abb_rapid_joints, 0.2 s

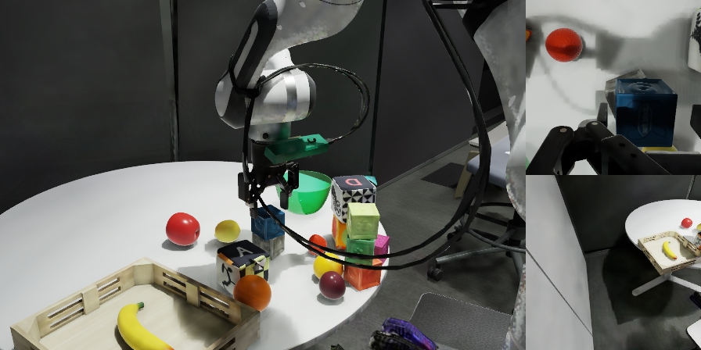R joints -23 40 -12 -102 12 140 -15, 539 -364 111, -1 2 -100, 43 90 1, 78. Camera 73 502 580, 45 -81 -36, -87 -49 0
MoveAbsJ [-23.1,40.4,-11.9,-101.6,12.4,139.5,-15.2], vmax, fine, tool0;
g_MoveTo 77.8;

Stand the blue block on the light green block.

MoveAbsJ [-23.6,42.6,-11.4,-100.8,12.8,142.3,-15.8], vmax, fine, tool0;
g_MoveTo 78.1;
